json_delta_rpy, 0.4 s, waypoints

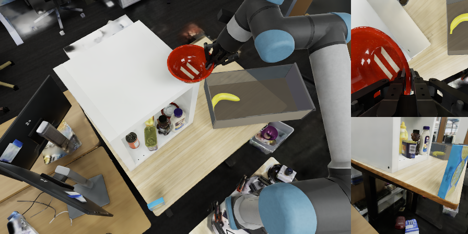R 503 -63 491, 24 28 -93, -60 -71 -37, 7. Camera 191 358 1106, 34 -29 -89, -64 -76 0

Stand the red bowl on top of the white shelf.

{"arm": {"position": {"x": 67.6, "y": 49.0, "z": -16.5}, "rotation": {"roll": 0.3, "pitch": -0.5, "yaw": 0.0}, "grip": 0.00}}
